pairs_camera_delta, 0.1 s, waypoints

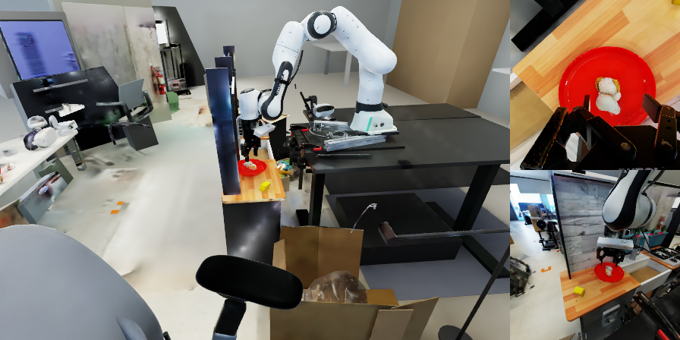R -17 -61 1423, 5 89 45, -55 40 -74, 76. Camera 701, -3 -88 -48

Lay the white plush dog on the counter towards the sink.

position x=-7 y=-6 z=+11 rotation rx=+1.6 ry=-2.8 rz=-0.3 grip=+1
